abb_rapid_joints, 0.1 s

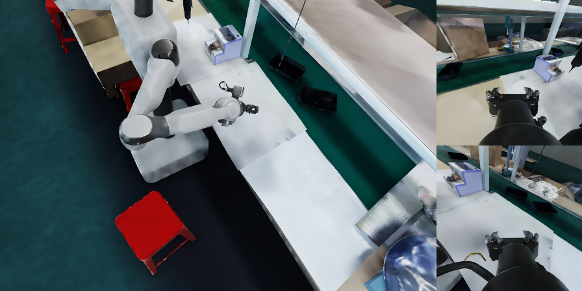R joints -144 43 104 127 39 -21 -41, 314 -403 96, 65 29 -71, 59 -78 22, 87. L joints 136 -50 -110 -123 -56 32 48, 297 441 167, 75 -32 -58, -39 -92 1, 88. Camera -235 -961 1102, 27 38 -88, 87 -48 6
T_ROB_R: MoveAbsJ [-144.2,42.8,103.6,127.1,39.4,-20.8,-41.1], vmax, fine, tool0;
T_ROB_R: g_MoveTo 87.2;
T_ROB_L: MoveAbsJ [136.4,-50.3,-110.3,-123.1,-56.3,31.9,48.4], vmax, fine, tool0;
T_ROB_L: g_MoveTo 87.8;

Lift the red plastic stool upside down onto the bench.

T_ROB_R: MoveAbsJ [-146.6,46.9,106.2,128.2,36.9,-18.3,-44.6], vmax, fine, tool0;
T_ROB_R: g_MoveTo 87.8;
